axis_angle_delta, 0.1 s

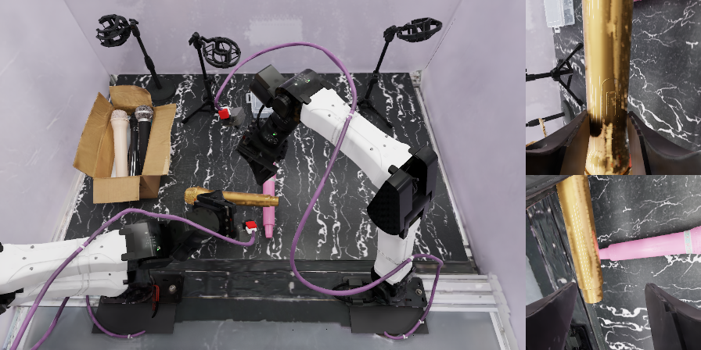R 239 1 198, -16 51 -85, 92 -24 -32, 62. L 189 105 140, 73 -46 -50, -57 0 -82, 34. Camera -131 -17 834, 49 2 -87, 1 -100 -2

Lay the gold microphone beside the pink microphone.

right position: -1.9 1.5 0.2; rotation: 0.18 0.58 0.79 5.7; gripper: 6.2
left position: 0.0 0.0 -1.1; rotation: 0.82 -0.49 -0.29 3.9; gripper: 0.0
